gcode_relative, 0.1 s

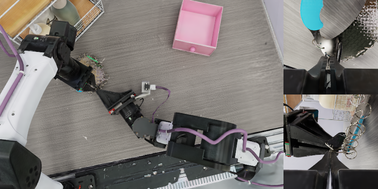R 292 120 90, 91 42 3, 7 -9 -99, 2. L 319 151 89, -7 -5 -100, 73 -68 -1, 3. Camera 149 21 745, 16 -4 -99, -21 -98 1

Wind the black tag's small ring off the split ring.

T1 G91 G1 X0.4 Y-0.3 Z0.0 A0.0 B0.0 C-0.2 S0.0
T2 G91 G1 X0.6 Y-0.7 Z0.0 A-0.1 B0.1 C-2.4 S0.0
